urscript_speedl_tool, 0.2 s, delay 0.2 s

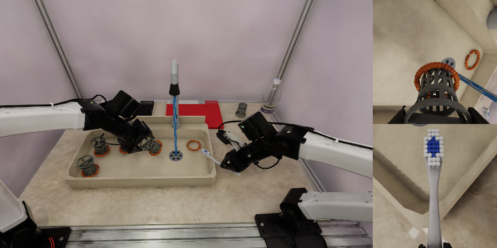R 149 522 380, -53 82 23, 70 27 66, 12. L -140 506 462, 44 84 32, 69 -54 48, 58. Camera 638, 2 66 75, 100 -2 0

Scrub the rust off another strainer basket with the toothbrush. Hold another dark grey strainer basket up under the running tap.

speedl(in_tool([-0.008, -0.089, 0.074, 0.14, 0.07, 0.13]), a=5) # right
rq_move(255) # right
speedl(in_tool([-0.023, 0.067, 0.034, -0.44, 0.01, 0.00]), a=5) # left
rq_move(206) # left
